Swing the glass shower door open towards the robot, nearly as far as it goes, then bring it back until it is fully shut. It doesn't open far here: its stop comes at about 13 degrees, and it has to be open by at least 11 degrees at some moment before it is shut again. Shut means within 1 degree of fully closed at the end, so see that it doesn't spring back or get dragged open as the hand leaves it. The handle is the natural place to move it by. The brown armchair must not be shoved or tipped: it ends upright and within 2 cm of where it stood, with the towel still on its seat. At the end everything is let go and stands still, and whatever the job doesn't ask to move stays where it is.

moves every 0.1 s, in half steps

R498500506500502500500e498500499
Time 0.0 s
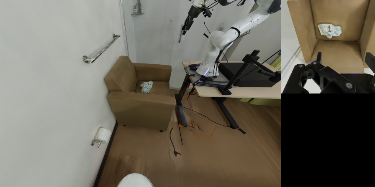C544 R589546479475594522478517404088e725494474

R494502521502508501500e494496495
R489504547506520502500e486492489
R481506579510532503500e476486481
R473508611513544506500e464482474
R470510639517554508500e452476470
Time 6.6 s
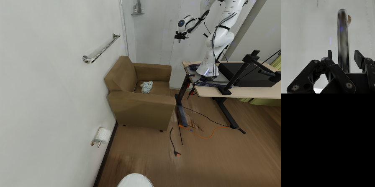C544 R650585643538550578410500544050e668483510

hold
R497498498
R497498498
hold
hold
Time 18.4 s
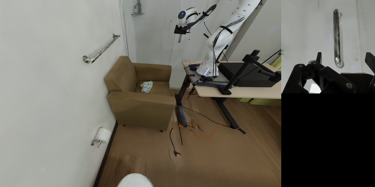C544 R637565617538550578410500544088e676479482

done
